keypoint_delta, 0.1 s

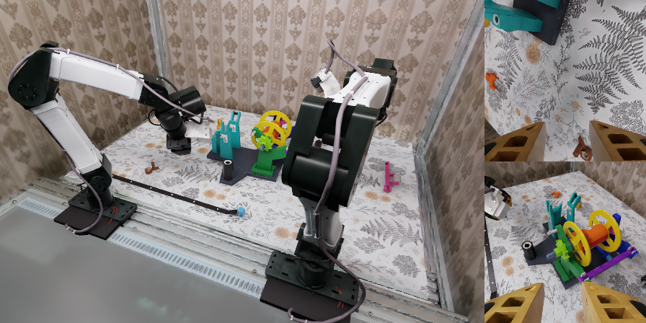R 163 324 658, -57 45 69, 76 -1 64, 28. L -180 478 768, 9 85 52, 8 51 -86, 33. Camera 598, 0 58 82, 100 0 0

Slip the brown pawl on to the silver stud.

R500500500496500497503500503 L483501524468512446459533455
